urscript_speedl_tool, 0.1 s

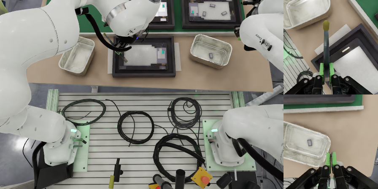R 434 813 526, 0 99 17, 100 0 0, 1. L -99 843 478, -38 92 -4, 57 27 78, 8. Camera 973, 0 95 31, 100 0 0

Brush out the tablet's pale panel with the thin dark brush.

speedl(in_tool([0.000, 0.000, 0.000, 0.00, 0.00, 0.00]), a=5) # right
rq_move(255) # right
speedl(in_tool([-0.107, 0.074, -0.034, -0.03, 0.29, -0.87]), a=5) # left
rq_move(255) # left
